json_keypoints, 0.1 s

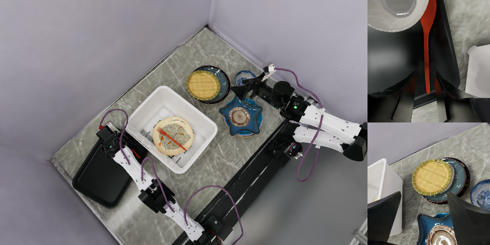R 326 -271 233, 98 -1 -19, -9 -91 -41, 86. L 542 260 35, 32 -18 -93, -10 -98 16, 33. Camera 188 232 1119, 21 -22 -95, -72 -69 0
{"right": {"points": [208.0, -269.9, 255.7, 330.6, -223.3, 254.9, 321.2, -319.5, 211.7]}, "left": {"points": [503.5, 281.5, 146.2, 539.4, 234.0, 38.7, 544.6, 285.7, 30.5]}}

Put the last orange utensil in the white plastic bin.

{"left": {"points": [502.6, 277.5, 131.2, 537.4, 230.1, 23.5, 541.7, 280.8, 14.9]}}
